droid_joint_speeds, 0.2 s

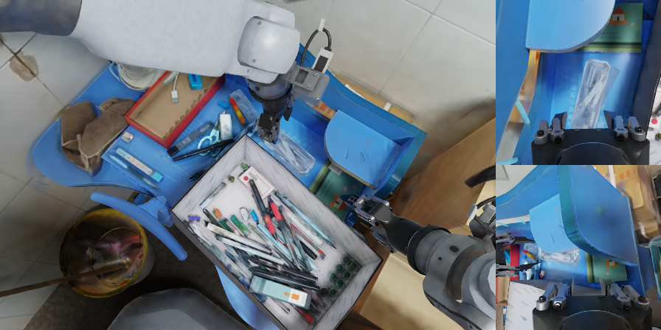R joints -159 -35 106 96 153 -29 22, 513 -107 130, 24 55 -80, -12 -80 -59, 40. L joints -43 -77 116 -69 -74 24 34, 590 85 77, 9 -14 -99, -99 -12 -8, 57. Camera 289 -29 780, 27 17 -95, 56 -83 1

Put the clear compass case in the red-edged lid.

[0.00, 0.00, 0.00, 0.00, 0.00, 0.00, 0.00, 0.56, 0.01, -0.10, 0.05, 0.07, 0.15, -0.15, 0.13, 0.36]
